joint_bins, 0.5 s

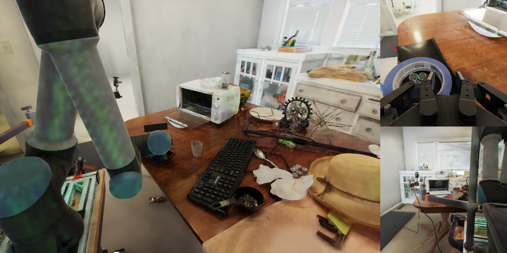R joints -184 -67 149 -173 -34 -89, 342 318 38, 6 83 -55, 100 -7 0, 38. Camera 259 -392 489, 30 84 -46, 94 -34 -1

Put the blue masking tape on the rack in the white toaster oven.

128 130 128 126 130 128 1
